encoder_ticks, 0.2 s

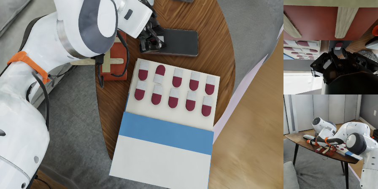R joints 114 -47 -132 -80 -75 122 85, 637 -514 -2, 10 -58 -81, 99 16 1, 40. Camera 299 -480 629, 27 0 -96, 10 -99 3
3340,1510,545,1135,1196,3431,3013,40

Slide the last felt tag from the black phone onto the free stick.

3340,1510,545,1135,1196,3431,3013,0
